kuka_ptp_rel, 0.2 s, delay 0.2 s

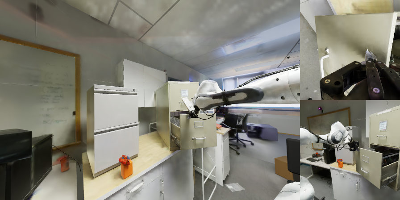R joints -11 -36 -10 -133 -13 138 102, 473 -216 405, 59 -28 -75, 66 -36 66, 0. Camera 46 496 545, 82 -58 2, -58 -82 -3

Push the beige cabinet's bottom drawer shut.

PTP_REL {A1 0.19, A2 3.44, A3 -0.70, A4 1.77, A5 0.46, A6 3.44, A7 -0.60}
